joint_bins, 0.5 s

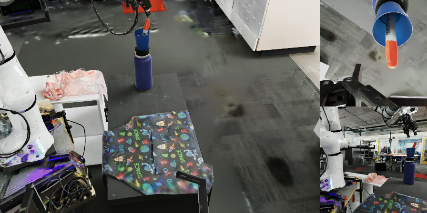R joints 6 -7 8 -115 -1 130 1, 600 147 411, 35 6 -94, -23 97 -2, 87. Camera 32 -977 952, 38 65 -66, 86 -51 -1

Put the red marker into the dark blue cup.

128 129 128 128 128 128 128 255
